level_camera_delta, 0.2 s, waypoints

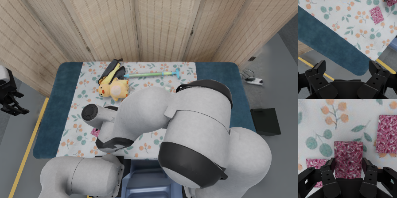R -241 825 160, -2 100 2, 89 3 -45, 52. L -553 546 208, 0 100 0, 56 0 -83, 85. Camera 873, -1 92 39, 100 1 0

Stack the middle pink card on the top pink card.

R580500505500500503473 L500500500500500500500
